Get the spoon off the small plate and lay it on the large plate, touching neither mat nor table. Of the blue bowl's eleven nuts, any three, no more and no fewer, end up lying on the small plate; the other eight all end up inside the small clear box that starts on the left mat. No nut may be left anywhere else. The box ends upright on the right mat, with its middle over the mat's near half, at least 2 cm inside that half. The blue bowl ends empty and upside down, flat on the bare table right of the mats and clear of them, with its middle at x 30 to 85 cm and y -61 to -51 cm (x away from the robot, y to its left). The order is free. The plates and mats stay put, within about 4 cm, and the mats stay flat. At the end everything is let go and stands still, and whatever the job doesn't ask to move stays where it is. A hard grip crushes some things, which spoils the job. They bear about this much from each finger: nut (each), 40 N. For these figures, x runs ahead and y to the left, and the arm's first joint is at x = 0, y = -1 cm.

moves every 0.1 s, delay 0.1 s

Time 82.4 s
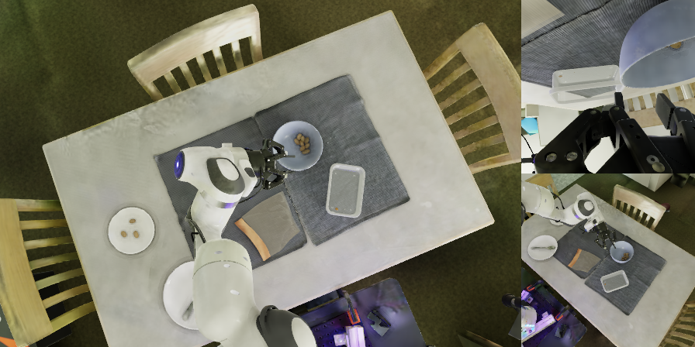C582 R524797295579561510502482598040e499690193

R508503490497501500500
R506501492
R503500494
R501498497
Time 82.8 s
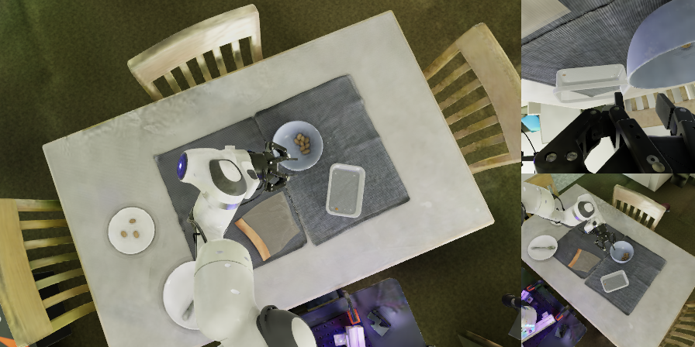C582 R526799293580560508503483599040e499690193

R500497498
R499497498
R499497498
R499498499
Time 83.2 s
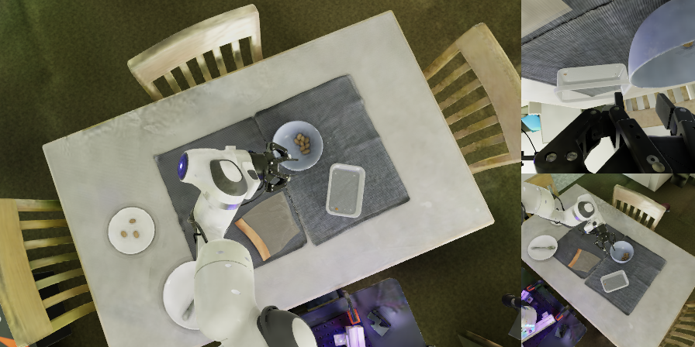C582 R526798293580560508503483599040e499690193

hold
hold
R500502499
R500502499
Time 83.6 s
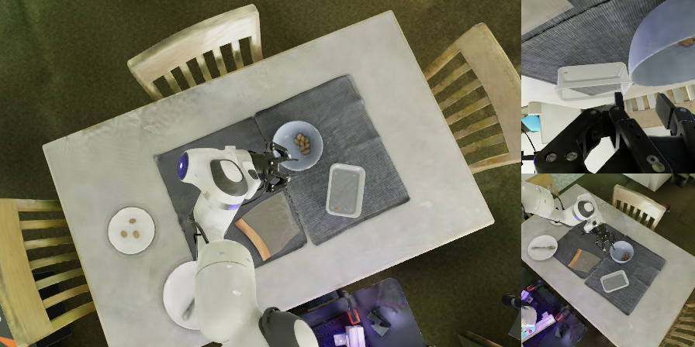C582 R526797293579561507503484599040e500689193

R499502500
R499502500
R499502501
R502511501
R505518501
R506520501
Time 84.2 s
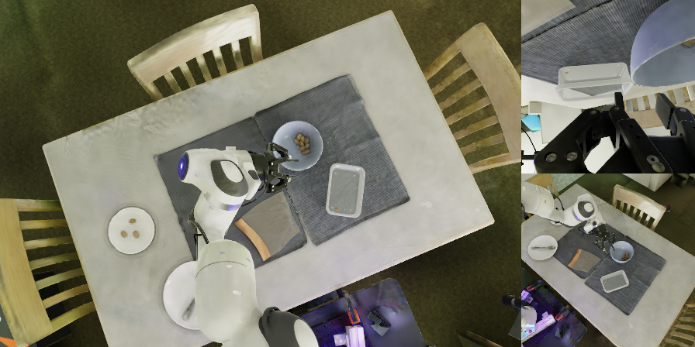C582 R526798292579561507503485599040e500689193

R507523504
R506523506
R506522507
R505521507
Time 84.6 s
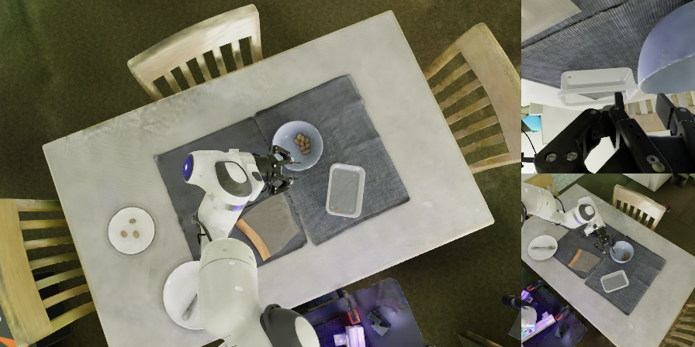C582 R528802291579561506503486599040e500690194

R503516506
R502515506
R502515506503501500500
R503517506503501500500
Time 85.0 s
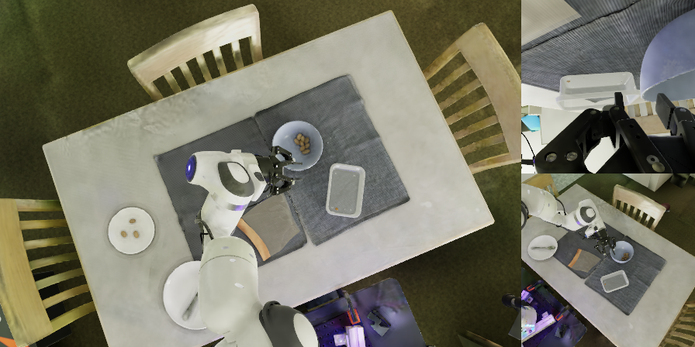C582 R529805291579561506503487599040e500692195

R503517506503501500500
R502516506503501500500
R501513506503501500500
R500511506503501500500
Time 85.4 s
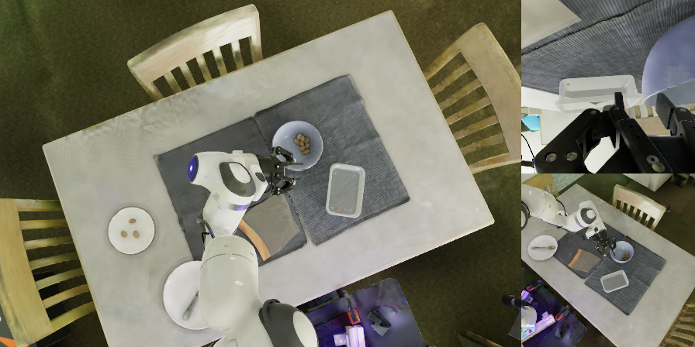C582 R530807291579561506503487599040e500692195

R499509506503501501500
R499509506504501501500
R500508505503501500500
R500506504502501500460
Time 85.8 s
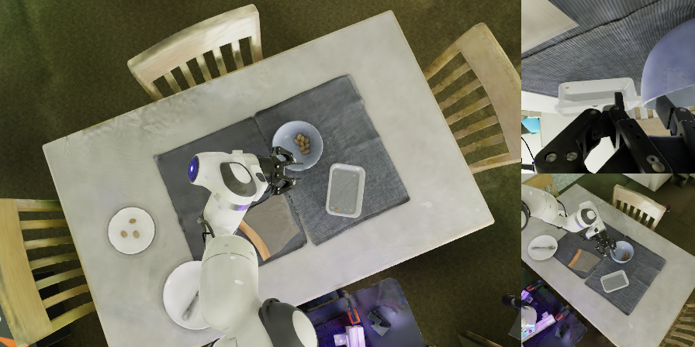C582 R530808292579561507503485599040e500693196

R500504504501500500460
R499501504501500500463
R499498503500500500481
R499498502
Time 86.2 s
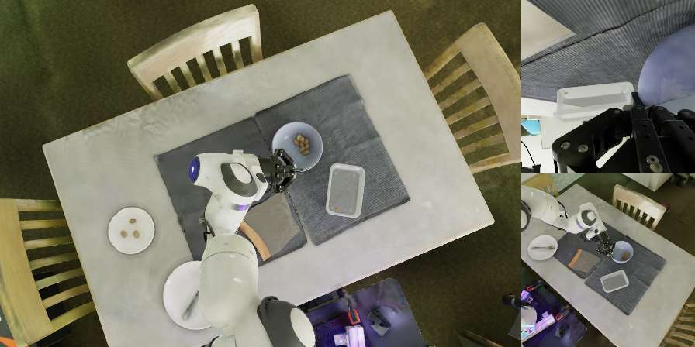C582 R530810292579561507503484599005e499694196

R500498501
R501498500
R501498500
R501498499
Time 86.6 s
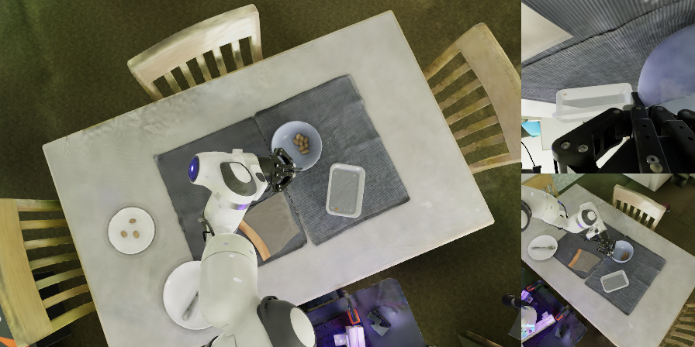C582 R530810293579561507504484599005e499695196

R501498499
R501498499
R501498499
R501498499
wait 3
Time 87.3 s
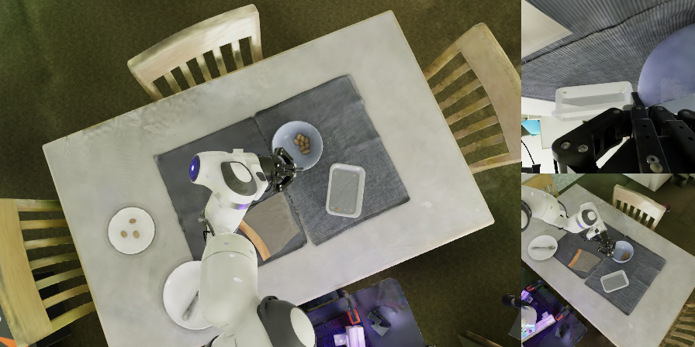C582 R530809293579561507503484599005e499694196

hold
R499488499500500502496
R499477499501501504496
R502469492501502513496
R504464483502502521496
R510467468502502528496
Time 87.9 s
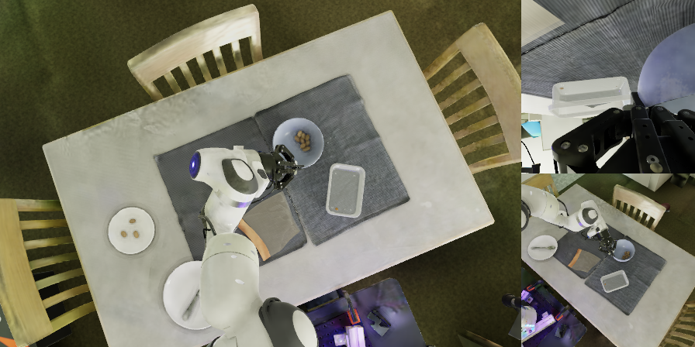C582 R531805295577563507505483598005e501691195

R516473454501503533496
R518479443501503535496
R517482439501502536496
R515483438502502536496
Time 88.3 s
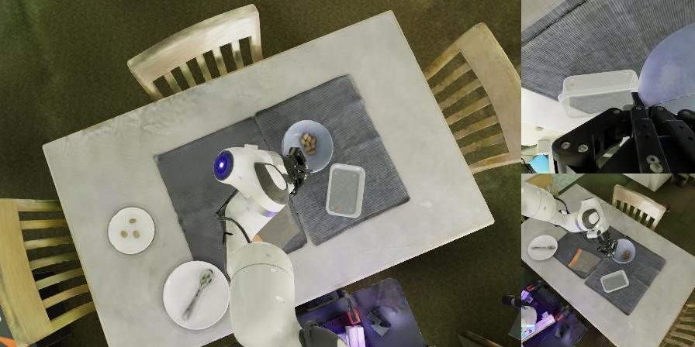C582 R537797287555583506514483598005e516672188

R512483438502502536496
R509482440503502535496
R508481443504501534496
R504482450504501529496
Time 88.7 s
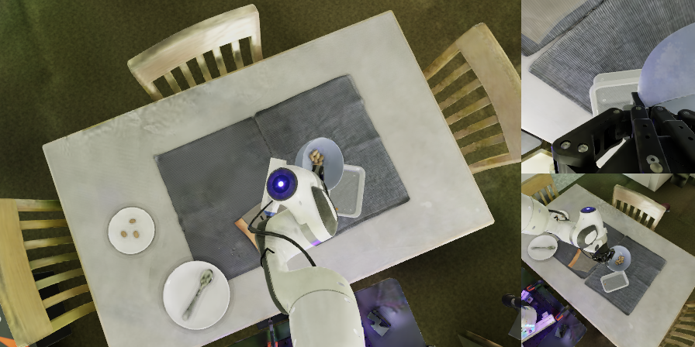C582 R544794273528596506523488597005e535659178

R501483457504501525496
R495486469504500517496
R491490480504499511496
R489493488503499507496
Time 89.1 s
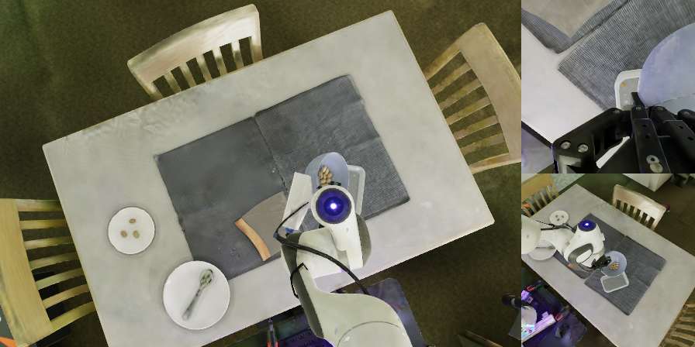C582 R547791265511599507526491596005e546653169

R489495492503499505496
R490496494503499504496
R490496494503499504496
R491496494502499504496
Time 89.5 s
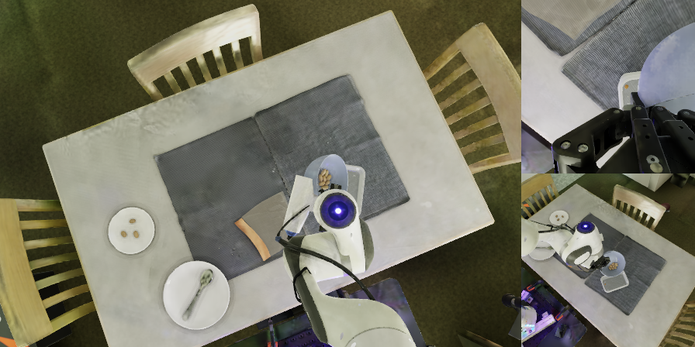C582 R546790264509599508526490596005e548653167

R493495494501499503496
R496495496
R499496499
R502499500
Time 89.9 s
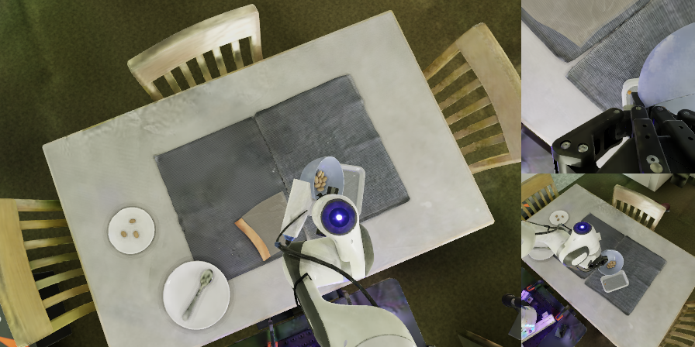C582 R544789263506599509526490596005e550652165

R503501501
R502502501
R501502501
R501502501
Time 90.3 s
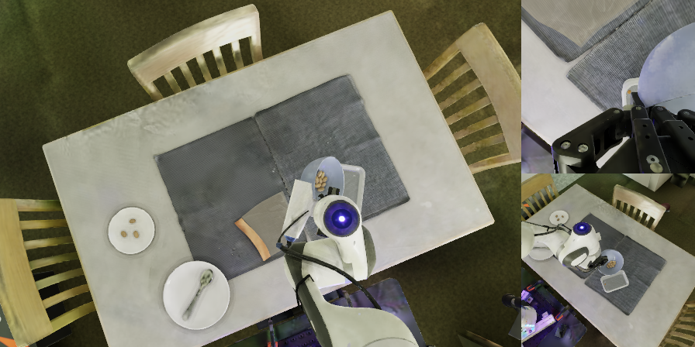C582 R544789262505599509526490596005e550652164

R501502501
R502502501
R502502501
R502502501
R502502501
R502502501
R502502501
R502502502
R501501502
R501500503
R500499503
R500499503
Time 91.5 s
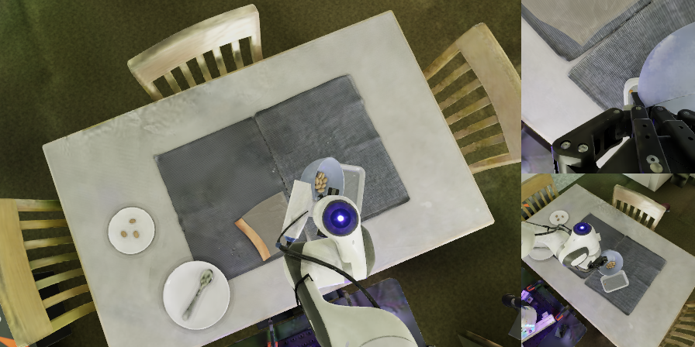C582 R544789262506599509526490596005e550652165

R500499502
hold
hold
hold
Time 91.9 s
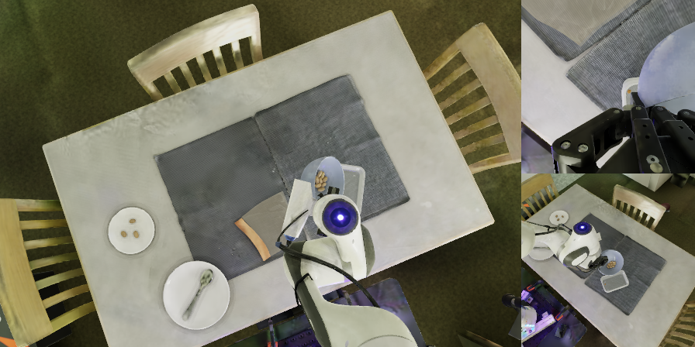C582 R544789263506599509526490596005e550652165

hold
R503502500501500507496
R505504500502500513496
R509506499503500521496
R514508499505500525496
R517509498506500526496
